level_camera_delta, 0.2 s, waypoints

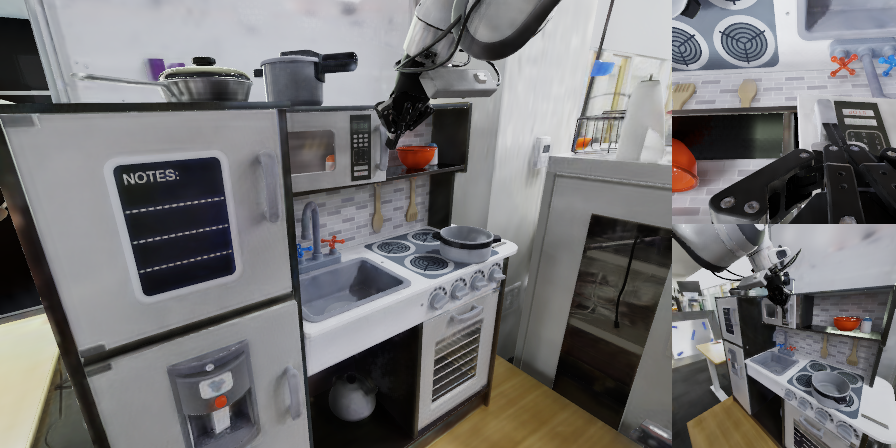R 110 47 668, -26 84 48, -88 1 -48, 0. Camera 342, -1 30 95, 100 4 0

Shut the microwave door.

R490512522496494499500
